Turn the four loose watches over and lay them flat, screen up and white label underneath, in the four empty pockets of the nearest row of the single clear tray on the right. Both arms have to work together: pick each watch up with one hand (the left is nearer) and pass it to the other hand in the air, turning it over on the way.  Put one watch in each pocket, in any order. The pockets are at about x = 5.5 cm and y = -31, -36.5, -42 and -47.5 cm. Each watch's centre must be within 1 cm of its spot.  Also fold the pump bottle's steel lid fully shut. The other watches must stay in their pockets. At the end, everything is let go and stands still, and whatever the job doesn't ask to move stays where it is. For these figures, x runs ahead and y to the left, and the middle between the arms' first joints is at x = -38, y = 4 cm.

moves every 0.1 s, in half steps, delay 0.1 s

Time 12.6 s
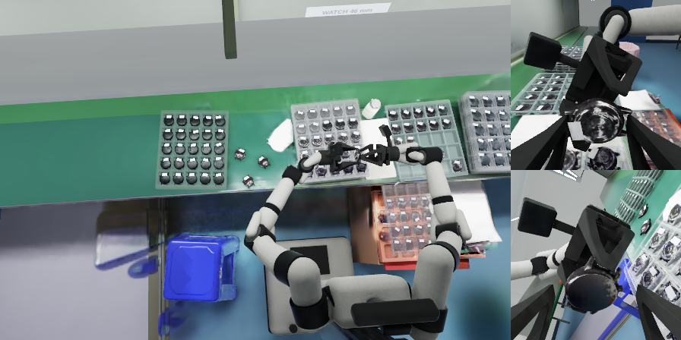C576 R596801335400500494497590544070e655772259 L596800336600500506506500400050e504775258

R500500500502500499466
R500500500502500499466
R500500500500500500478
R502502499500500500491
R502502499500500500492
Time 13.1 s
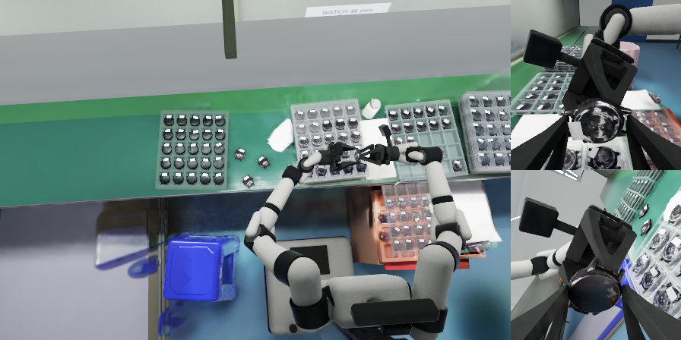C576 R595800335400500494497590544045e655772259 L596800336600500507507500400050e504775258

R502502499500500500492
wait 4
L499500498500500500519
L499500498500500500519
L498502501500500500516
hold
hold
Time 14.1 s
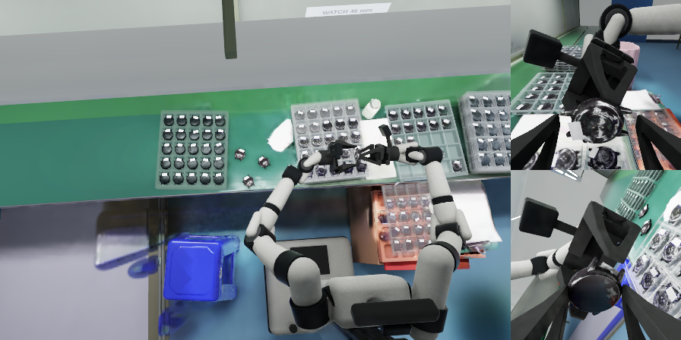C576 R595800335400500494497589545045e655771260 L596800336600500507507500400067e504774258

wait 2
R519500500 L481500500
R539500502 L461500498
R581504504499500490490 L417508497496496514500
R614506504500500481490 L381512502491492524500
R638508505503500463490 L360520509484486543500
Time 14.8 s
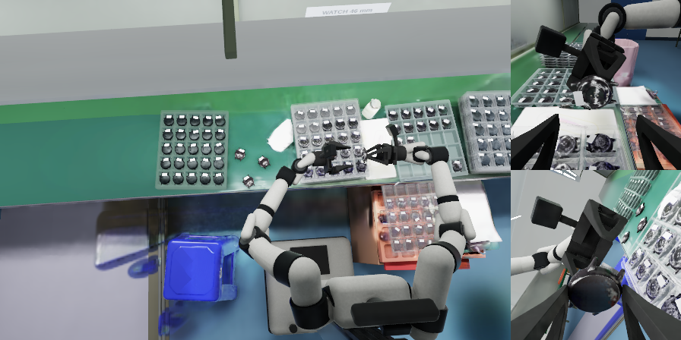C576 R605801336400502494500590545045e658767260 L587801334600504507507499400067e498771255

R639510502504500453490e540412506 L357520512481482554500
R641510501504500446490e535410504 L366516513483482560500
R645510502505500442490 L370518514481482560500
R643514501505500437490 L380522513481482560500
R635518497503500436490 L387520513481482560500
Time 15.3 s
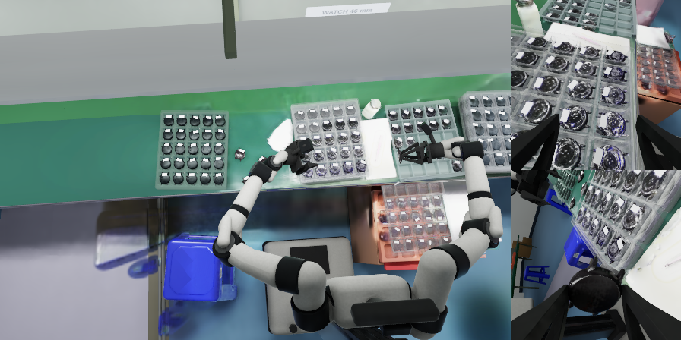C576 R640806336411545495538580547045e666750261 L555807337585550515524488404067e482750251

R631528496502500434490 L391522514483482560500
R632532498504500434490 L394522515483482558500
R625532498505500436490 L400526515483482558500
R620536495505502436490 L402530516481482559500
R610542495505500436490 L420530513482484556500
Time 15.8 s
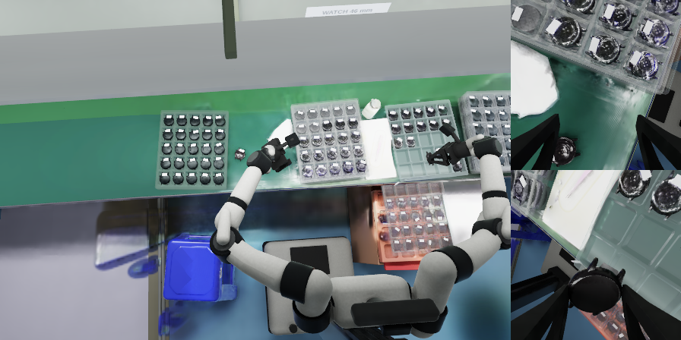C576 R672814336449586497574545549045e668742260 L527815339546588513545490411067e483737254

R601546495503500438490 L430532512481486552500
R578550494502500447490 L446534509483488545500
R562554491500502454490 L458536507485490540500
R538554494499500469490 L475536506489494526500
R522554497499498484490 L485538505493496517500
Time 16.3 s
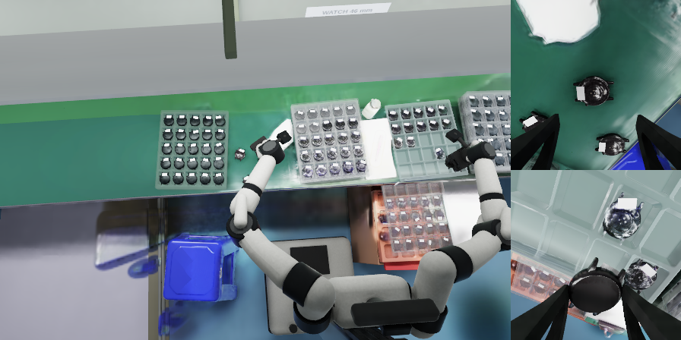C576 R695824335495600501587504549045e669743259 L511825341505600503558499418067e493736264

R510540497500500494490 L490532501496496508500
R505528496 L496530493
R503510501 L498518494
R502502506 L497506499
hold
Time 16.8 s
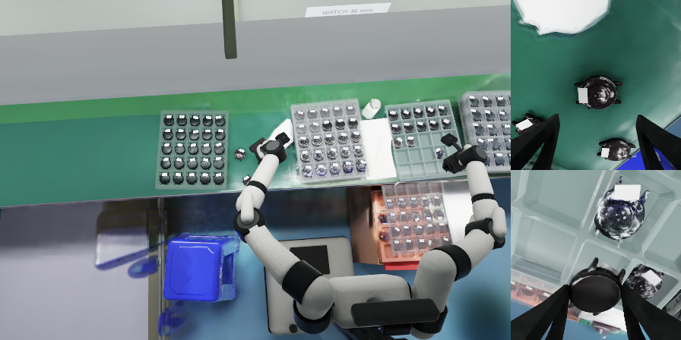C576 R697832333499600499587501549045e667748260 L509830341500600500560500420067e497740267

hold
hold
R501498504
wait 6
R501506497500498500490 L500512500
R501512497499496498490 L500522500500498500500
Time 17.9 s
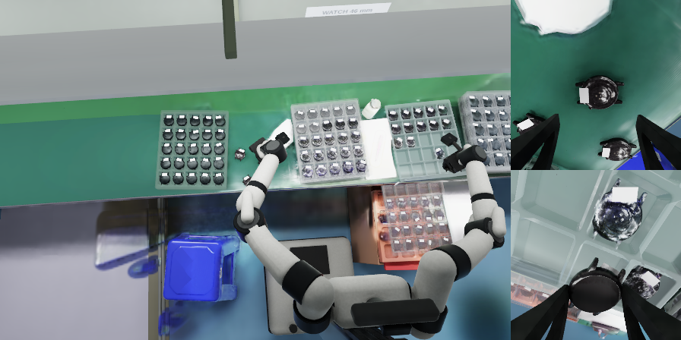C576 R697832334500600500587500549045e666748260 L509830341500600500559500420067e498740267

R501520496 L503540497500496500500
R498526494 L505552494
R496524493 L506550494
R497516497 L505544494
R501508497 L502528499
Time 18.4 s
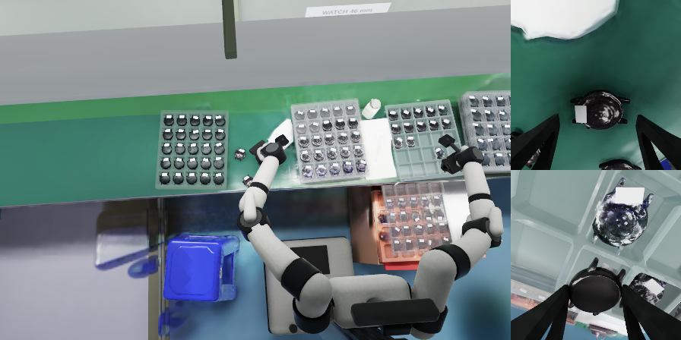C576 R697835334501600500586500551045e666750261 L509839341500600500561500421067e500745268

R501504497 L502518499
L502508499
L500504500
hold
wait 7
R498500501501500502527 L500500500500498500470
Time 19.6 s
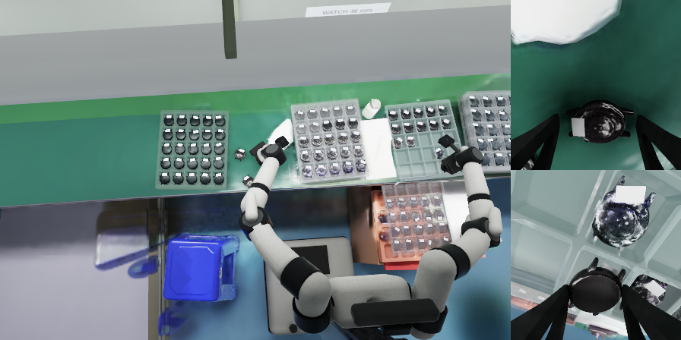C576 R697836334501600500586500551045e666750261 L510842341500600500561500421067e501747268

R498502501501500502527 L500500500500498500470
R496482499500500500520 L499502498500498500481
R493464498 L501502497498500501488
R470434499498500520500 L504480499498500501488
R454410502498500540500 L508460498500500500488
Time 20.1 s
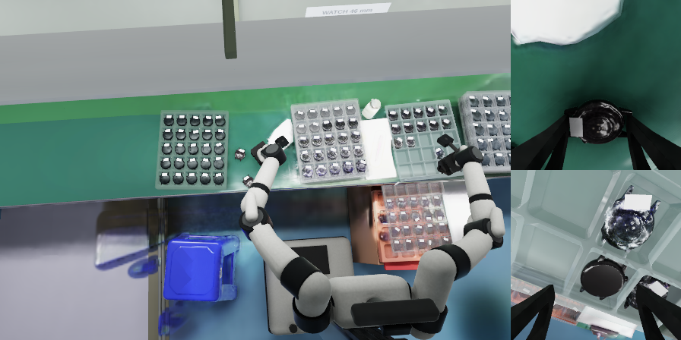C576 R694833334497600500586503551070e667748260 L509842341500600500561501421050e500747268

R432410505496500554500 L539422498508506479490
R418426505496500560500 L567396500516512459490
R405442505497502562500 L577400497523516447490
R397452505495500564500 L578416496524516444490
R390462503495500564500 L593440487523518440490
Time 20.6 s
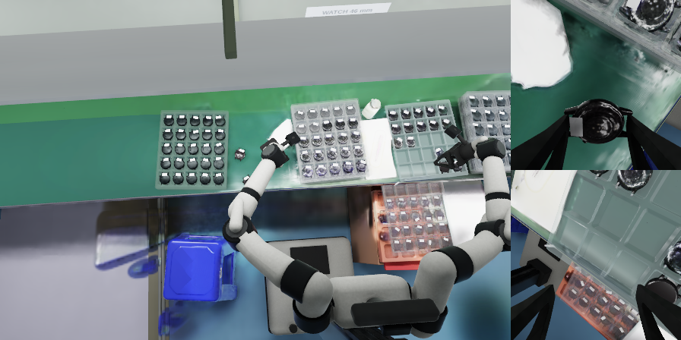C576 R676814335452588497575543550070e669741259 L526822341530595511552493415050e489741261

R384464505495500564500 L603456480520518439490
R379468503495500564500 L613462479520520437490
R375474502493500565500 L615460485522520436490
R370478499493500565500 L619462485522520436490
R363478499495498564500 L624468480521522435490
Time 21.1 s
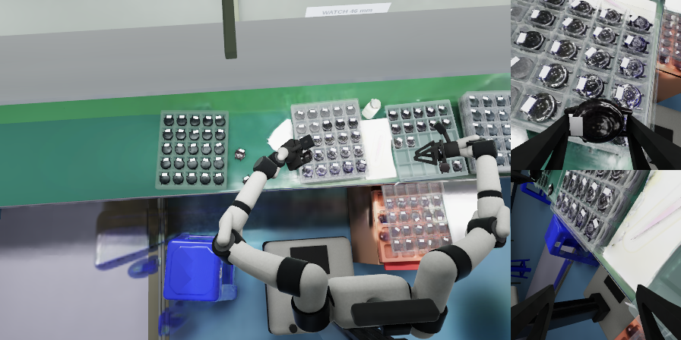C576 R648805337413549496541577548070e666746261 L553810339576562519531490406050e483749252

R360482496494498561500 L634472479519524435490
R360488494493498557500 L634472480520522437490
R369490496495498544500 L617476486517518446490
R382492498496498533500 L607480487516518451490
R401492498497500518500 L586484494511512467490
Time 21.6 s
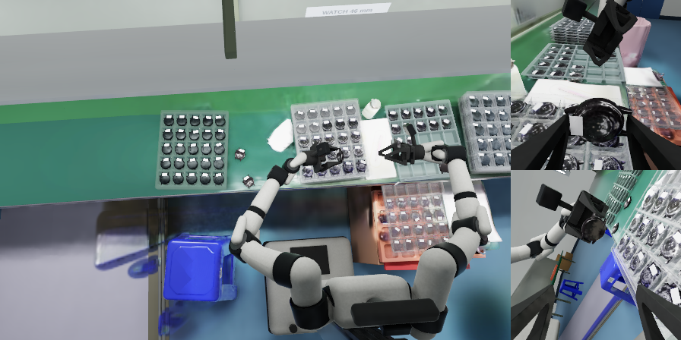C576 R615801336400505494502589545070e662758262 L583802336599513511511497401050e494770253

R411494499500500506500 L574488495507508481490
R432494496 L551488494504506492490
R447496498 L535488497503504495490
R463500497 L516494497
R476498497 L504502499
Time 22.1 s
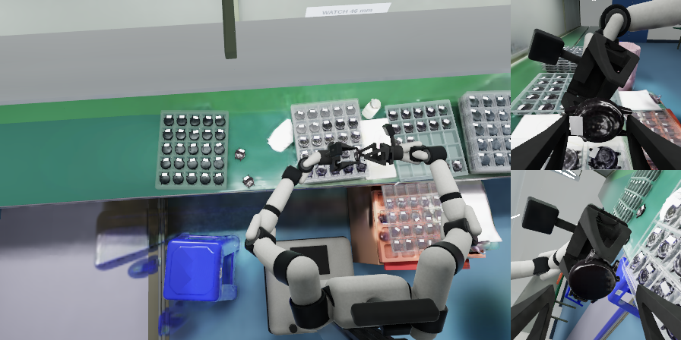C576 R598800336400501494498589545070e659764262 L596800336600500507507500400050e505777256

R489498497e501494502
R494498500 L503498497
L503498495
L503498495
hold
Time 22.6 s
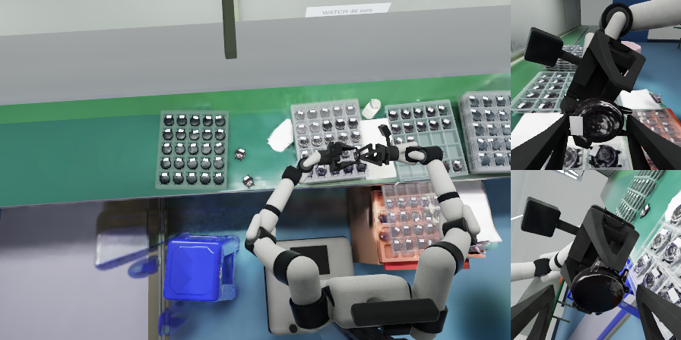C576 R595800335400500493497589545070e658764262 L595801336600500507507500400050e505777256

hold
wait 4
R500500500500500500466
R500500500500500500466
R499500498500500500478
R499498498501500502492
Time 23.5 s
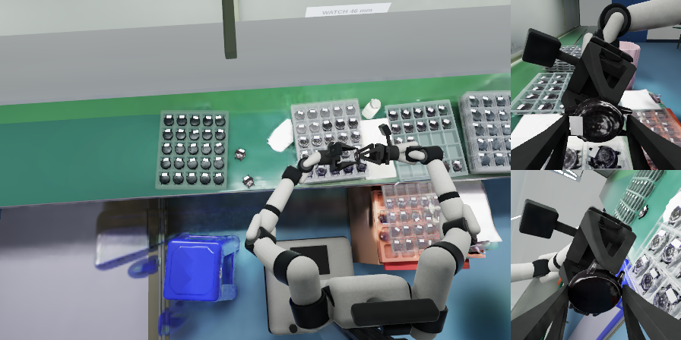C576 R595800336400500494497589545045e658764262 L596800336600500507507500400050e505777256

R499498498501500502492
R500498500500500500492
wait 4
L501500502500500500519
L500500500500500500519
L500498500500500500516
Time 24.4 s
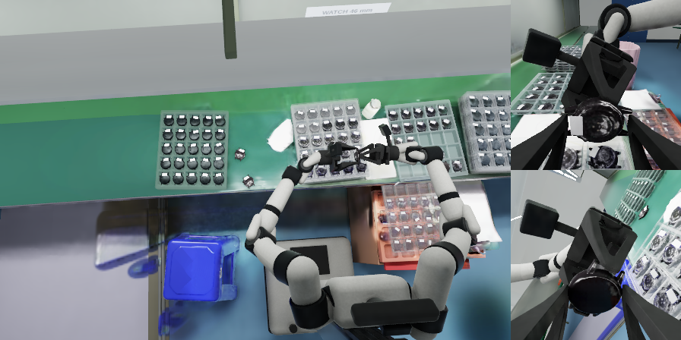C576 R595800336400500494497589545045e658764262 L596800336600500507507501400059e505777256

hold
hold
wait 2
R519502500 L481500500
R536502501 L461500498
R580506502499500492490 L416506493497498511500
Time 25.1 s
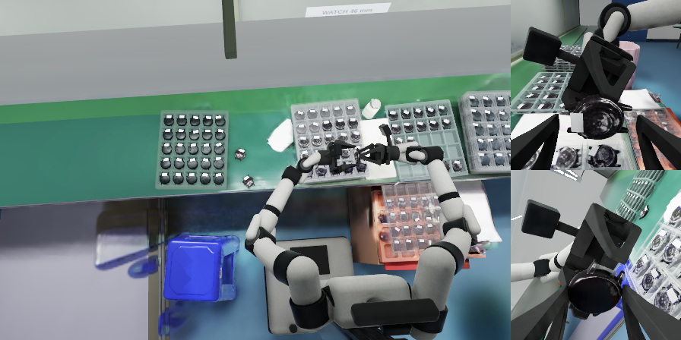C576 R596800336400500494497589545045e659763262 L594801335600500506506500400067e503776255

R614508504501500483490 L381508489494494521500
R638510505503500463490 L356516489489490539500
R639512502505500448490 L350516491487486550500
R632512500507500441490 L350512491488484556500
R630516499505500437490 L355516487487484557500
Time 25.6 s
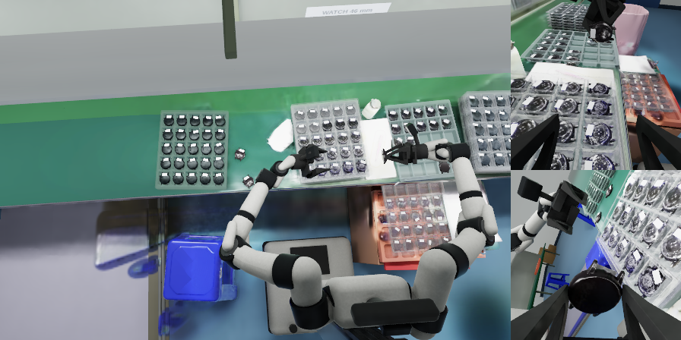C576 R624803336404527494522586546045e664752261 L566805331595529511513494401067e485762248

R625524496505500436490 L355522485483484560500
R618526496505500436490 L357520485484484562500
R610526495505498437490 L362518487486484561500
R605528494505500436490 L366520488486484561500
R599532494505500436490 L374526487484486562500
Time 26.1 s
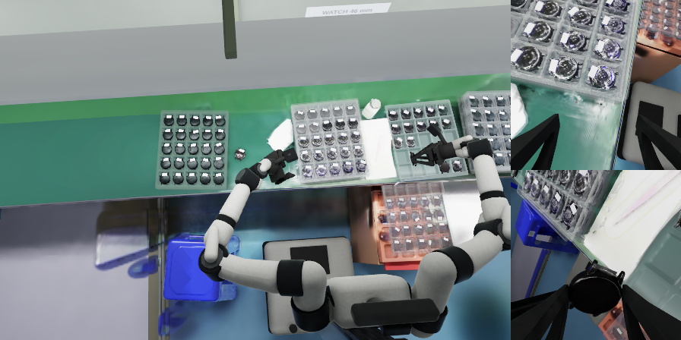C576 R654810335433574496563560550045e669740259 L531812326566574513531489406067e474740242

R597534494503500436490 L381526488484486562500
R588540493503500438490 L391528488485488559500
R578544494505498442490 L402532489486488555500
R563546495503498449490 L426536490485490547500
R554552491501500456490 L441536493488490542500
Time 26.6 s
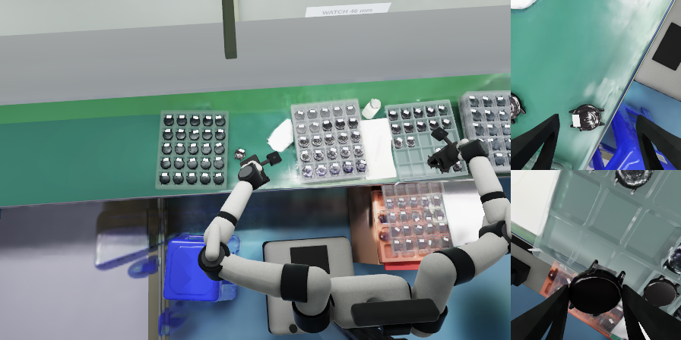C576 R676819334480598500584517551045e670738257 L502822321518598506547496412067e475733243

R534552494501500470490e494538502 L464534499492494528500
R511554496500498485490e492542502 L478534503497498516500
R505542496500500494490 L486528502498500507500
R504528499 L493524498
R506508505 L501516497
